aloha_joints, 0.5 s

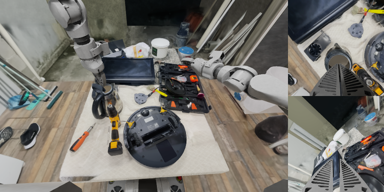R joints -39 -77 -30 -118 123 4 -16, 672 -233 252, 88 33 -34, -2 -69 -72, 18. L joints -70 46 125 -92 -118 73 8, 507 237 215, 6 -4 -100, -58 -81 0, 1. Base. Head 0 49. Camera 46 25 650, 66 -1 -75, -1 -100 1
[-1.214, 0.804, 2.182, -1.613, -2.056, 1.270, 0.139, 0.01, -0.679, -1.340, -0.530, -2.054, 2.141, 0.075, -0.280, 0.15, 0.000, 0.000, 0.000, 0.000, 0.864]

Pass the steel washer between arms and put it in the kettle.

[-1.187, 0.789, 2.282, -1.644, -2.028, 1.136, 0.123, 0.00, -0.679, -1.340, -0.530, -2.054, 2.141, 0.075, -0.280, 0.16, 0.000, 0.000, 0.000, 0.000, 0.862]
